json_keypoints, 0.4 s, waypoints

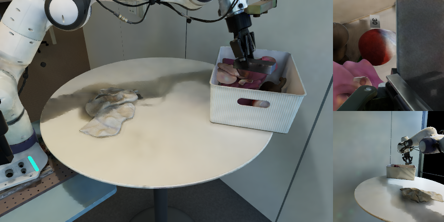R 672 -436 205, 5 -42 -91, -98 -21 4, 47. Camera -57 -857 544, 54 63 -55, 76 -66 0
{"arm": {"points": [665.7, -385.9, 314.1, 704.8, -428.7, 203.8, 639.2, -442.7, 206.5]}}

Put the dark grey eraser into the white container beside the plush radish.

{"arm": {"points": [662.8, -418.2, 199.3, 679.7, -456.8, 86.1, 653.2, -462.1, 87.2]}}
